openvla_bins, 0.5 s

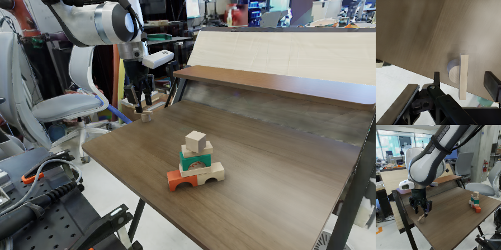R -150 -63 771, 9 88 46, -36 46 -81, 61. Camera 334, -9 -89 -45

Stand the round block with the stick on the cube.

128 128 128 129 128 127 175
